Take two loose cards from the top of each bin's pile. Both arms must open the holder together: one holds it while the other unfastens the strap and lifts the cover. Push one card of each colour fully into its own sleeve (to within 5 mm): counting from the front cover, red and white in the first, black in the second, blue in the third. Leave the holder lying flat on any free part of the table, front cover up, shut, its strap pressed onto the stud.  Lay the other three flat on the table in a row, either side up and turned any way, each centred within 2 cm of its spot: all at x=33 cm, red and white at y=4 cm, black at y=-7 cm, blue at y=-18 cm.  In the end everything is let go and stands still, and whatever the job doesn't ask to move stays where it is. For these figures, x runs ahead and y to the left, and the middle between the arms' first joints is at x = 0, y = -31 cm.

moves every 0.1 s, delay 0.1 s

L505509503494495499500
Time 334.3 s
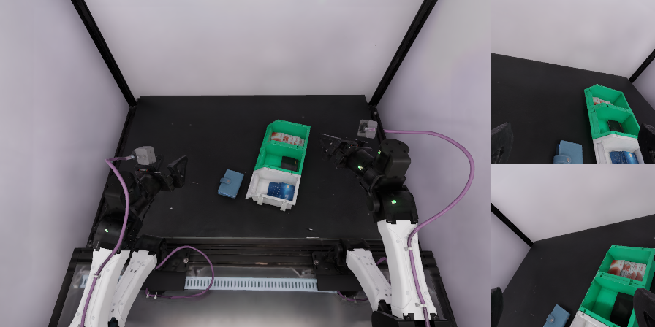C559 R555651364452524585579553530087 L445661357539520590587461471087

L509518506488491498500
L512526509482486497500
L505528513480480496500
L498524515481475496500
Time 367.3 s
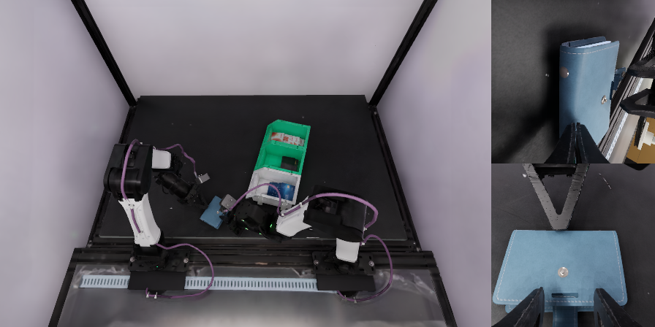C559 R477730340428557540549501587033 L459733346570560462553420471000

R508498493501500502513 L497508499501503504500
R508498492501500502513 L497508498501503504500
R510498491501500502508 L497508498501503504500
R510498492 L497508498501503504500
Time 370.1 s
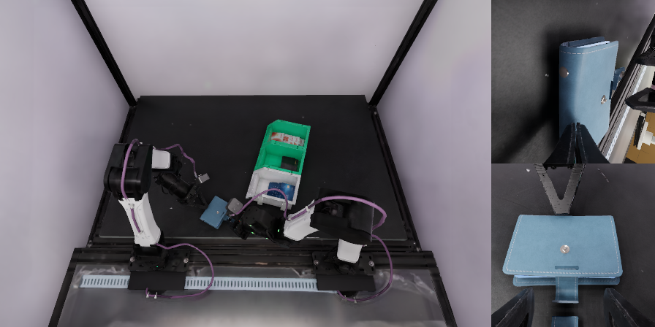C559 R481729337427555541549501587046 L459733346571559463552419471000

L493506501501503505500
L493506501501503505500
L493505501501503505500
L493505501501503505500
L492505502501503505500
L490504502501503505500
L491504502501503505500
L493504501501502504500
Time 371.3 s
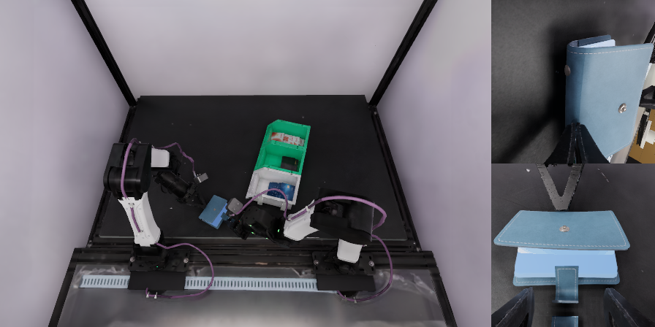C559 R481729337427555541549501587046 L458733347569561462554421470000

L498502499
L498502499
L499502499
L499501498
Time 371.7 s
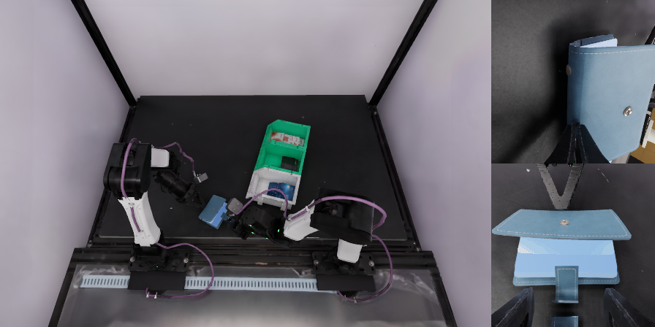C559 R481729337427555541549501587046 L457734347569562462554421469000

L499501498
hold
L500501498
hold
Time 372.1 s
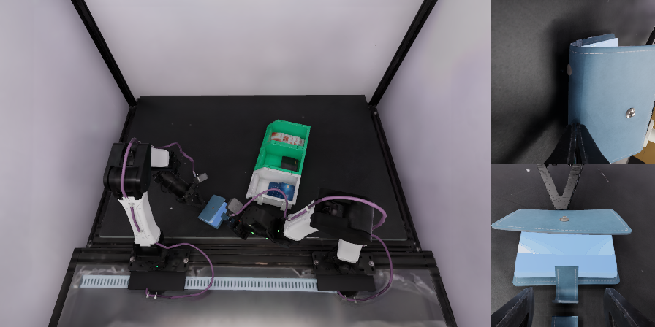C559 R481729337427555541549501587046 L457734348568562462554422469000

hold
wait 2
L499500499
L498499500
hold
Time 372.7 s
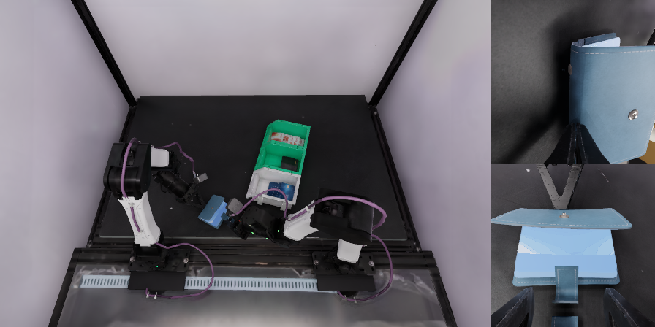C559 R481729337427555541549501587046 L456734347567563461555423468000

L500498500
L502496500
L503495500
L504495501
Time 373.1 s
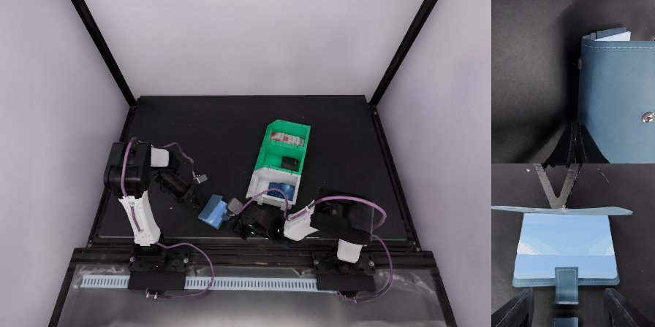C559 R481729337427555541549501587046 L455735347566564460556423468000

L504494501
L503494501
L503495501
L503495501
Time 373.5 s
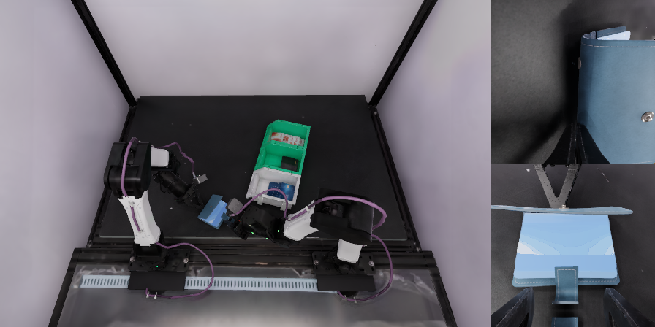C559 R481730337427555541549501587046 L455735347566564460556423468000

L503496501
L503497501
L502498501
L501498501
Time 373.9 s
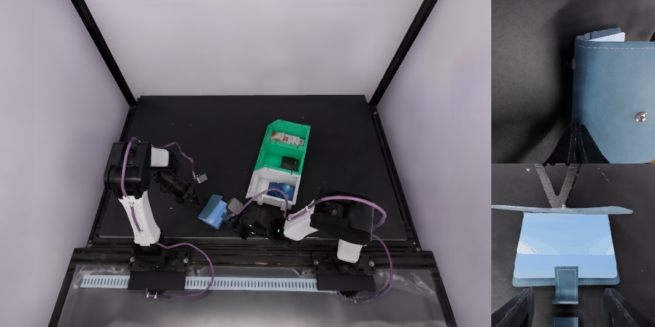C559 R481730337427555541549501587046 L456734347567563460555422469000

hold
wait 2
R493499503 L501501501
R485498506 L501502500
R478497509
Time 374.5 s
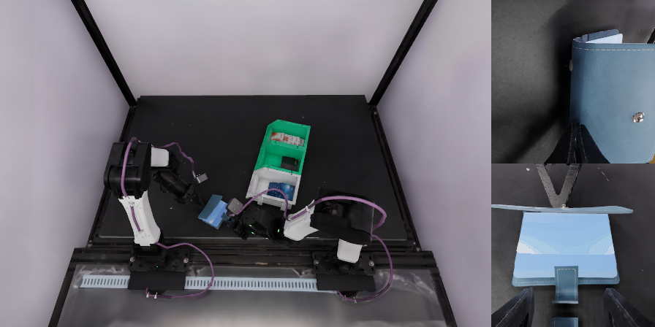C559 R481730337428556541549501587046 L456734347567562460554422469000

R472495512
R474495513
R478496512
R481498512
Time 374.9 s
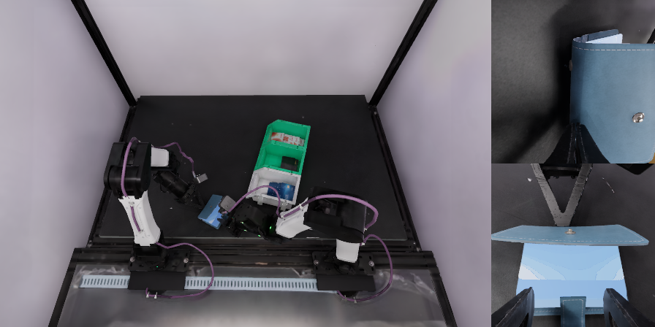C559 R474729339427555540549501587046 L456734347567562460554422469000

R483498512
R487499511
R489498510
R489497510
